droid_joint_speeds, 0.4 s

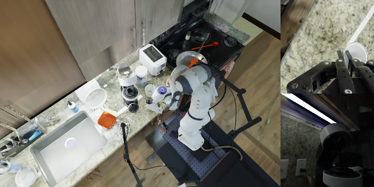R joints -9 15 2 -159 -65 187 113, 369 75 63, 16 12 -98, 81 55 19, 9. Camera -83 552 1556, 37 -29 -89, -63 -77 -1

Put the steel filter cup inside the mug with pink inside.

[0.20, -0.21, -0.10, -0.04, 0.15, -0.47, 0.52, 1.00]
